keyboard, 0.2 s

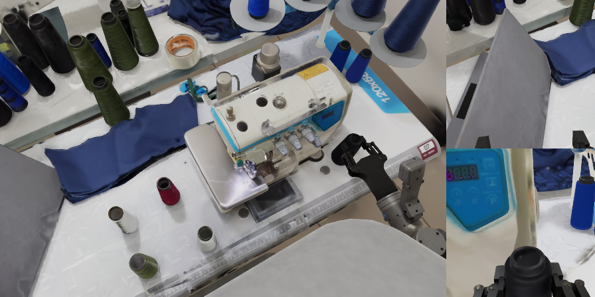R 305 765 352, -39 6 92, 92 1 39, 38. L -451 571 30, -6 61 79, 100 -2 9, 72. Camera 882, 0 91 41, 100 0 0

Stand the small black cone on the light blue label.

R> d32 r3 w31 e1 x18
